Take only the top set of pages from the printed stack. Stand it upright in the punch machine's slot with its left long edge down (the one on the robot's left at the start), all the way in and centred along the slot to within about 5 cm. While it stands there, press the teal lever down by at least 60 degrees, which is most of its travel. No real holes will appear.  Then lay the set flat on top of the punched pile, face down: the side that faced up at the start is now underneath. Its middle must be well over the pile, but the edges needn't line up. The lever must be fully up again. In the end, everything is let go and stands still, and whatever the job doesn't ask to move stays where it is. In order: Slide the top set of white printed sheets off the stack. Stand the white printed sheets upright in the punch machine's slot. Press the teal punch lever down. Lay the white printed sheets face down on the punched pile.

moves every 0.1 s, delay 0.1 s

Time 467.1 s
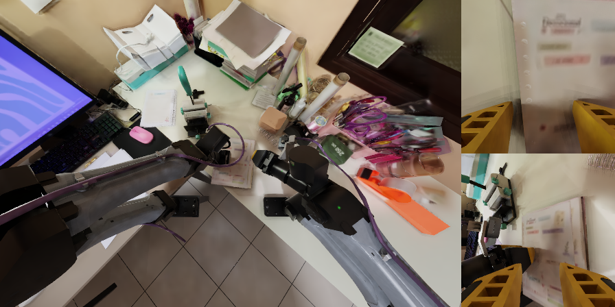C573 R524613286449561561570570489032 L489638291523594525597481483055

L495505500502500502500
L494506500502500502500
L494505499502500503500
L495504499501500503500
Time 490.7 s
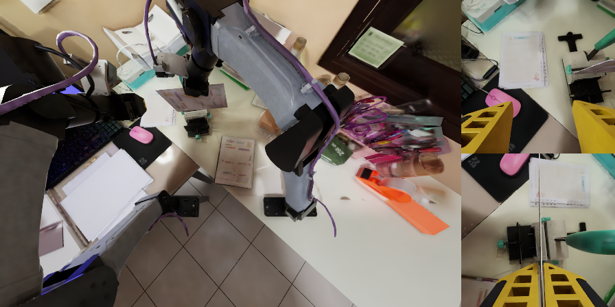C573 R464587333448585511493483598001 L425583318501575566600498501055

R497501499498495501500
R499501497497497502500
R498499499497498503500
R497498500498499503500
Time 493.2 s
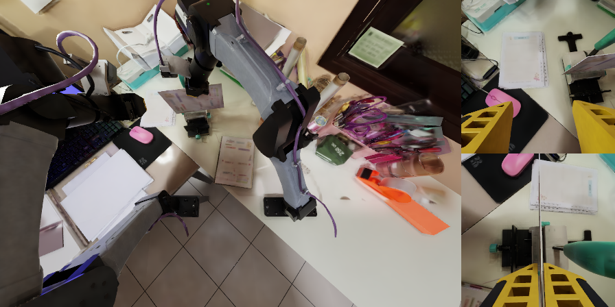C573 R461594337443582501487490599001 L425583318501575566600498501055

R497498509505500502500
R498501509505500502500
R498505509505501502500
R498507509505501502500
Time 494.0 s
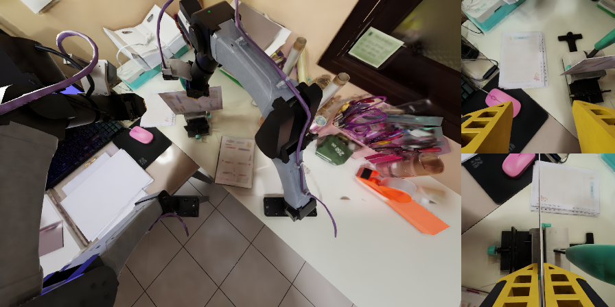C573 R461596337441581501487489598001 L425583318501575566600498501055

R498515508504501500500
R498518508504501500500
R498520508504501500500
R497519508503501499500
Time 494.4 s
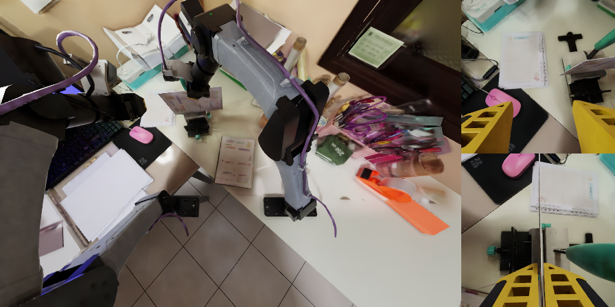C573 R462596337441580502487487598001 L425583318501575566600498501055

R497519509
R497519509
R497519509
R497519509
R497519509
R497519509
R497519509
R498519509502501498500
R498519509502501498500
R498519509502501498500
R498519509502501498500
R498519509502501498500
R500500500500500500500
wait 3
R500497500
R500494499501501499500
R499491499
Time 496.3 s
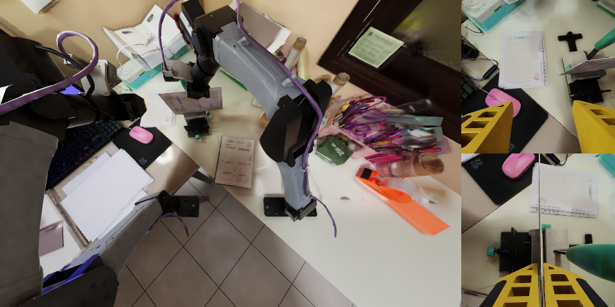C573 R461596337440580502487487598001 L425583318501575566600498501055

R499489500502501498500
R500489502503501498500
R501490505503502499500
R501491508503502499500
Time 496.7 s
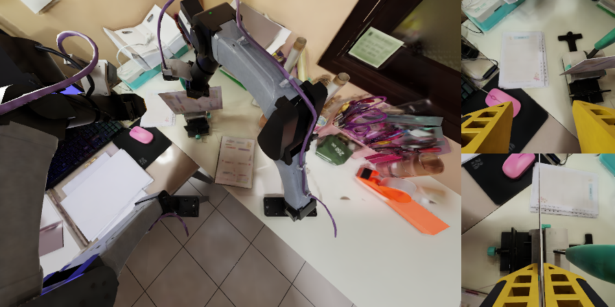C573 R461596337441581501487488598001 L425583318501575566600498501055

R500493510503502499500
R499493508504501499500
R499493507505501500500
R500491506505501500500
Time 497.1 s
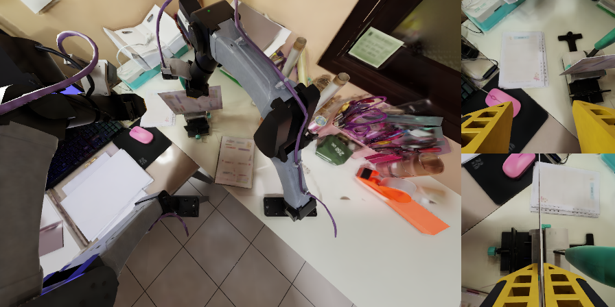C573 R461596337442581500486490599001 L425583318501575566600498501055

R500491506505501500500
R500491506505501500500
R500491506505501500500
R500491506505501500500
R499492506505501500500
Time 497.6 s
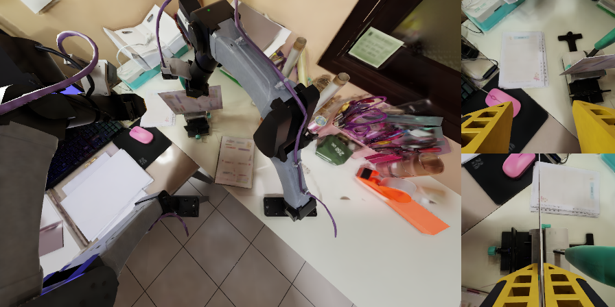C573 R461595337442581500486490599001 L425583318501575566600498501055

R499494506504501501500
R498496506504501501500
R498496505504501501500
R498496505504501501500
R498497505504501501500
R499497506503501501500
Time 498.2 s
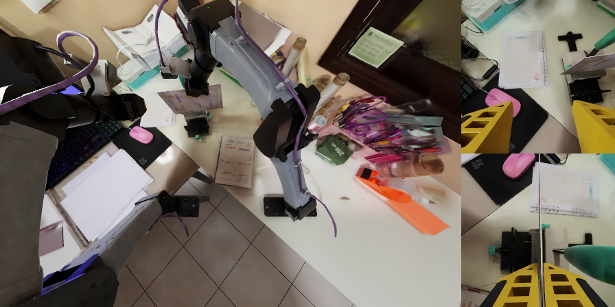C573 R461595337442582501486489598001 L425583318501576566600498501055

R499496505503501501500
R500494505503501501500
R500495505503501501500
R500495505503501501500
R500495505503501501500
R500492503503501501500
R500489502
R500487501
R500484500
R500484502
R500485504
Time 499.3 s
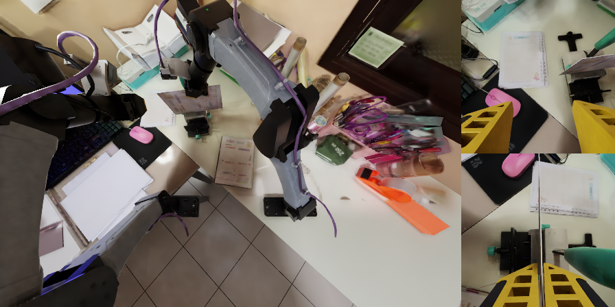C573 R461595337443582502486488598001 L425583318501576566600498501055

R501486505
R501495502
R503510492493498499500
R503512492493498499500
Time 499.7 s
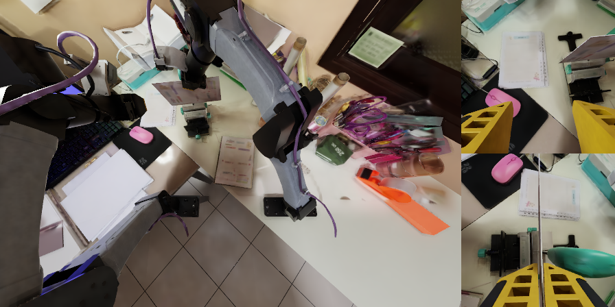C573 R460588340440580510489480597001 L425583318501576566600498501055

R503512492493498499500
R503512492493498498500
R503511492493498499500
R503511493493498498500
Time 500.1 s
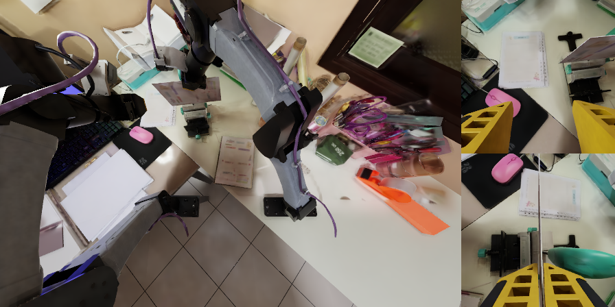C573 R460589340440580510489480597001 L425583318501576566600498501055

R503510493494498498500
R503510493494498498500
R502510492495498498500
R502508492495499498500
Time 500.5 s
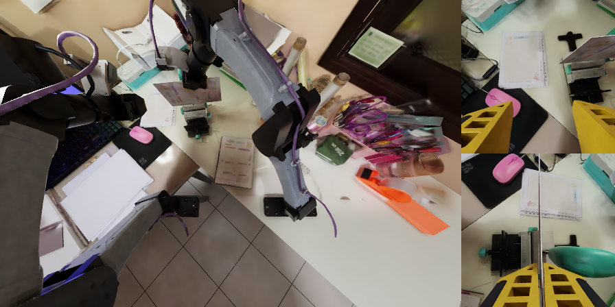C573 R461590341440580508488482598001 L425583318501576566600498501055

R501507493496499498500
R501506493496499498500
R500504493496500499500
R499499494
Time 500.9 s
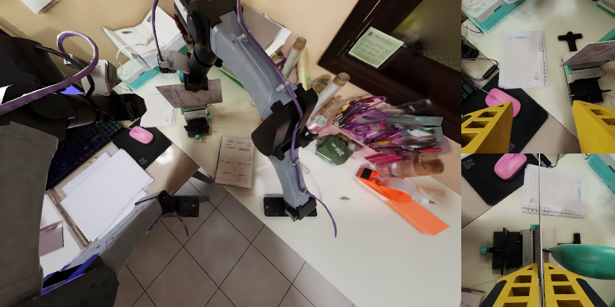C573 R461592340442581506487484598001 L425583318501576566600498501055

R499497495
R499497495
R499496496
R499496497
R499496497
R499496498
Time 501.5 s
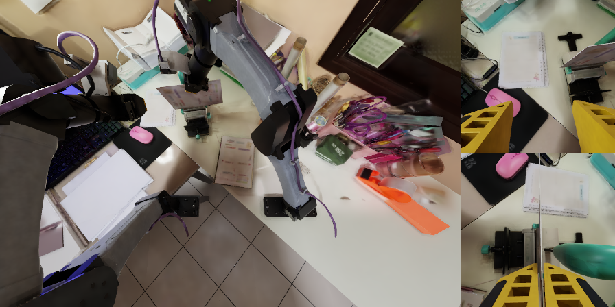C573 R462592339443582504487486598001 L425583318501576566600498501055

R498496500
R498496501
R498496500
R499497500
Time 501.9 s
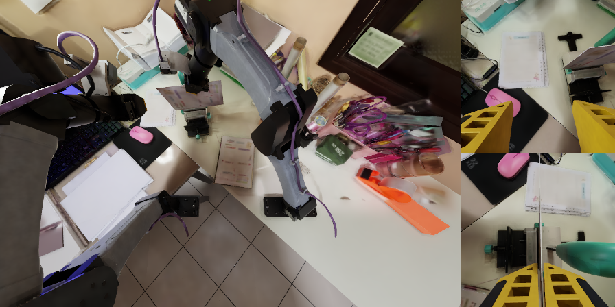C573 R462592339442582504488486598001 L425583318501576566600498501055

R499498501
R499498501
R499498501
R499498501
R500498501
R500498501
R499498501
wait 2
R500498501
R500500501
R500502502
R500504501
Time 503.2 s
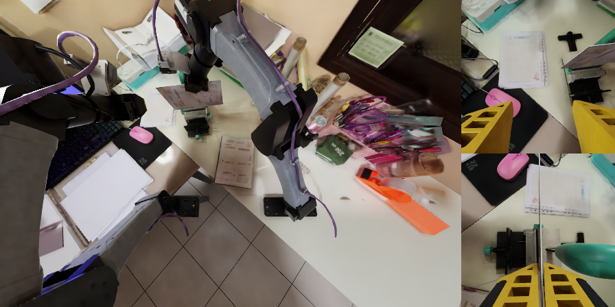C573 R461593340442581504488486598001 L425583318501576566600498501055

R500504501
R501506501
R502508501
R502510501
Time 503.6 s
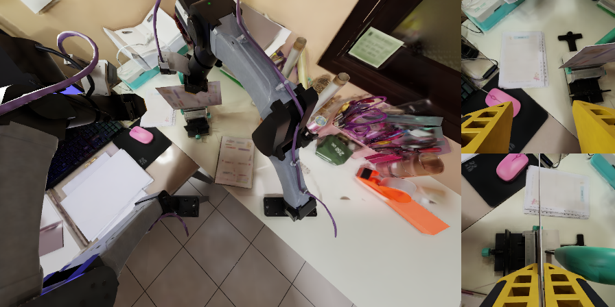C573 R461593340440580504488486598001 L425583318501576566600498501055

R502512501
R501515501
R501518501
R501521501
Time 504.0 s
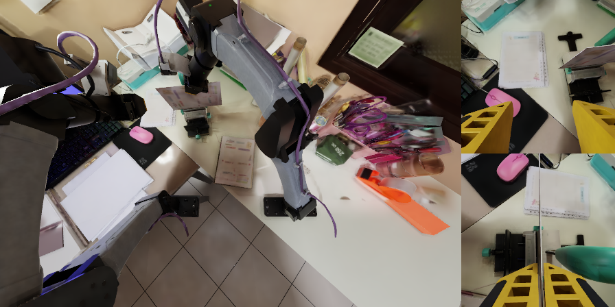C573 R461593339440580505488485598001 L425583318501576566600498501055

R501523502
R502523503500500496500
R502518503501500497500
R502514504502500498500
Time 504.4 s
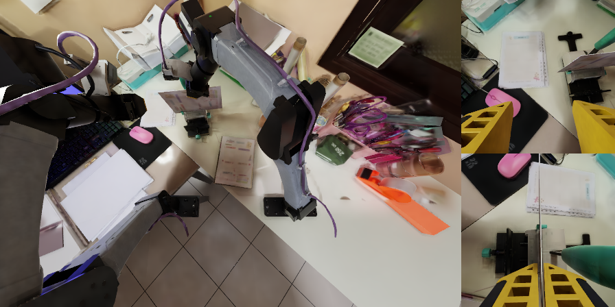C573 R461599339440580503488487598001 L425583318501576566600498501055

R502513503502500498500
R502508502502500498500
R503510501502500498500
R503510502502500497500
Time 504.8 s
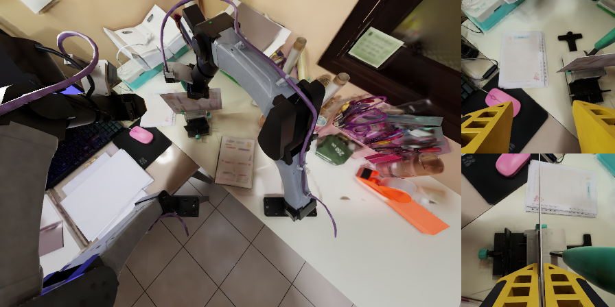C573 R460599339440580504488486598001 L425583318501576566600498501055

R504510502501500497500
R503510502501500497500
R503510502501500497500
R503510502501500497500
R503510502501500497500
R503509502501500497500
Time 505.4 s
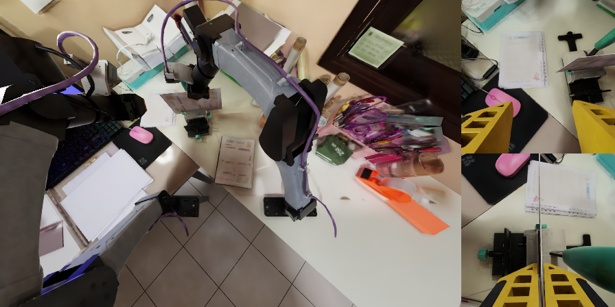C573 R460600339439579504488486598001 L425583318501576566600498501055

R503509502501500497500
R503509502500500497500
R503509502500500497500
R503508502500500497500
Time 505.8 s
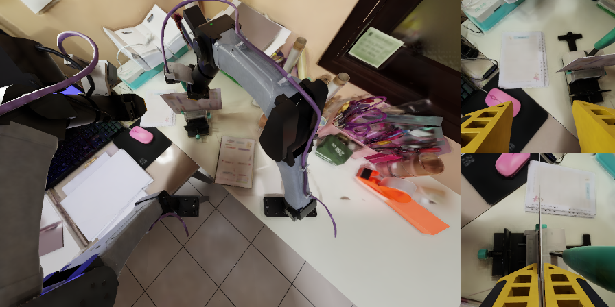C573 R460600339439579504488485598001 L425583318501576566600498501055

R502508501
R502508501
R502508501
R502507501
R502507501
R502507501
R502507501
R501507500
R501506500
R501506501
R502506501
R502506501
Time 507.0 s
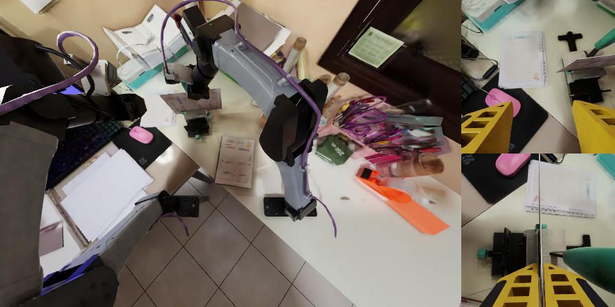C573 R460600339440580504487485598001 L425583318501576566600498501055

R501506500
R501506500
R501506500
R502506501499501498530 L500500501500500500463
R502506501499501498530 L500500500500500500463
R500502498498500500519 L500500500500500500481
R496490496499500504500
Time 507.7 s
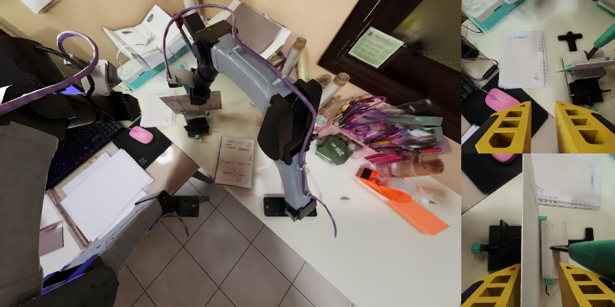C573 R462604340444583505487485598030 L425583318501576566600498501019

R496490496499499504500
R496490497499500504500
R503481496499500504500
R509472494499500504500
R516463492500500504500
R522455492501500504500
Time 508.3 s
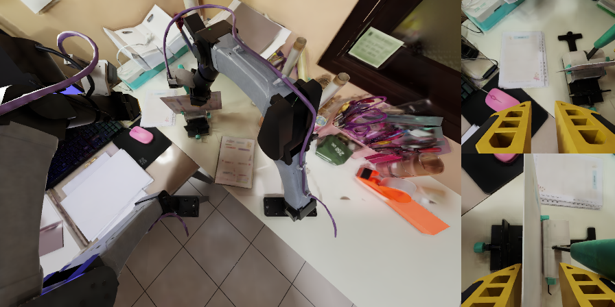C573 R463604339445583503487488598030 L425583318501576566600498501019

R531450486504503504500
R536447478506504505500
R528452476507503505500
R524455482511505506500 L513498505
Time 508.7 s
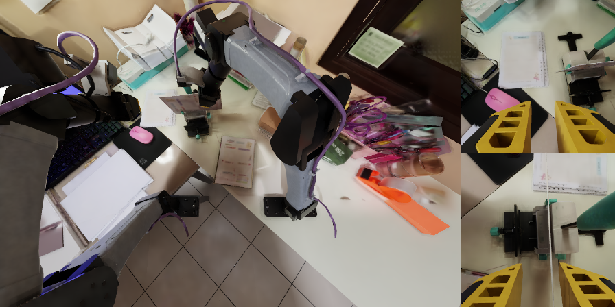C573 R474597333445584506491488599030 L426583318501576565600498501019

R526466482512507505500 L526497510
R534474476510509503500 L536496513
R527474481507508503500 L521495510501496500500
R530474478505509502500 L517493512501493500500
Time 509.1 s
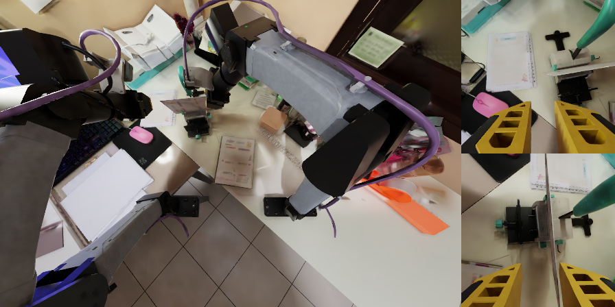C573 R482594328445582515496479598031 L438584320506577564600497494019

R532477478507511502500 L518491516502493501500
R538479476509512502500 L529489520502494501500
R527473487510510504500 L519488518503494501500
R525469491513511505500 L516486519504492501500
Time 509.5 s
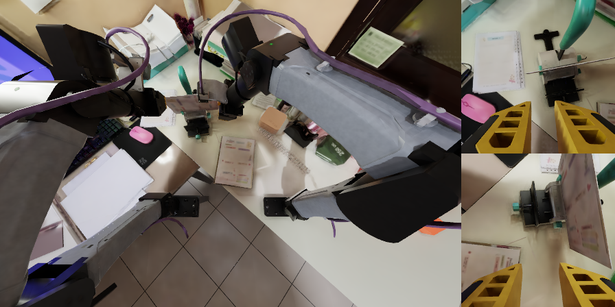C573 R493592318448583521503477597031 L447584322505578562600497495019

R527473490513511505500 L517486520504492501500
R535478482512513503500 L526486524504494501500
R526475490511511504500 L519488520504494500500
R525473491512511504500 L511490521504493500500
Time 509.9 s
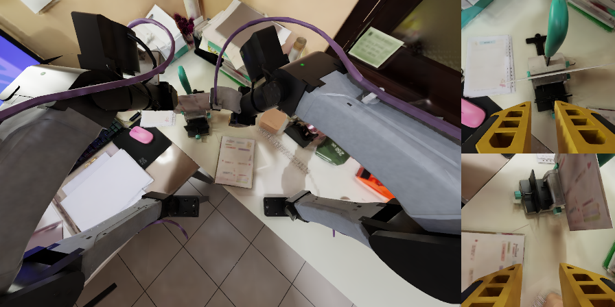C573 R501591312450582529510472595031 L456584326505578562600498495019

R525477491511510504500 L507491523505493500500
R528482487510511503500 L509491526505494500500
R525480489510510504500 L511491525505496500500
R518480493509508504500 L508489523506496500500
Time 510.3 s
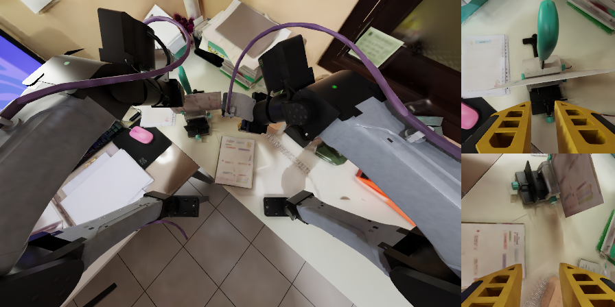C573 R509589308452580537517467593031 L458585329502580560600498498019

R511483499507506503500 L505488524507496500500
R506486502506505503500 L504490525507496500500
R504487502505504503500 L504491525507497500500
R504487502505504503500 L504491524507497500500
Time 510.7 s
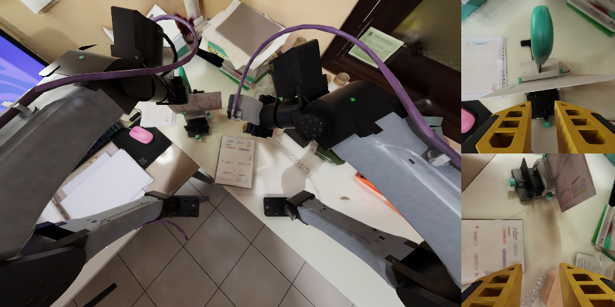C573 R511588307453579540519465592031 L460586332502580561600498499019

R503486502505503504500 L504490524507497500500
R503486502505503504500 L504489524507497500500
R502487502505503503500 L505490524507498500500
R500490502504502502500 L504489522507498500500
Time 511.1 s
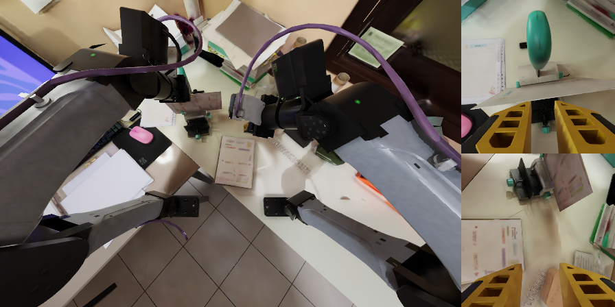C573 R512586307453577543522463590031 L461588334501579561600499500019

R499495502 L503488519506498500500
R499498502 L502487517506498500500
L502487516506498500500
L502489515506498500500
